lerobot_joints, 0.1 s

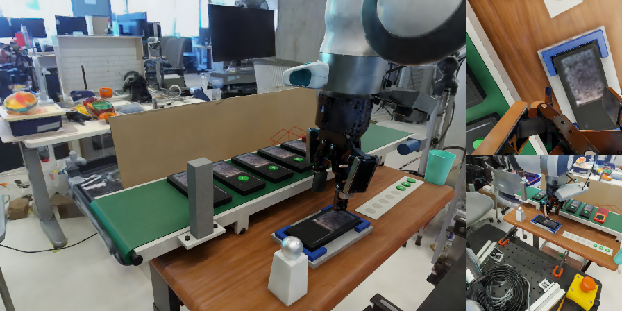R joints -8 22 11 -136 -11 159 -57, 507 41 57, 2 0 -100, -94 34 -2, 57. Camera 251 422 295, 75 -55 -37, -59 -81 2
{"j1.pos": -8.2, "j2.pos": 21.7, "j3.pos": 11.3, "j4.pos": -136.3, "j5.pos": -11.3, "j6.pos": 158.5, "j7.pos": -57.3, "grip.pos": 65}

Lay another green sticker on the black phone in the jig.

{"j1.pos": -7.6, "j2.pos": 19.1, "j3.pos": 6.5, "j4.pos": -138.5, "j5.pos": -5.9, "j6.pos": 157.5, "j7.pos": -39.5, "grip.pos": 38}
